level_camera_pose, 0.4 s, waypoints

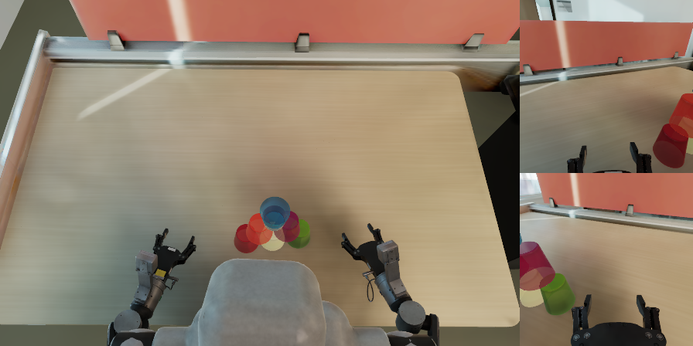R 274 1087 336, -32 30 90, 94 0 34, 70. L -221 1077 321, 28 29 92, 96 1 -30, 70. Camera 1209, 0 90 43, 100 0 0
R569772334468530590594500534070 L445769330528529592596501470070

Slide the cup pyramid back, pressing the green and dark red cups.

R537785329458534584589500545070 L483785325532533589594500466070
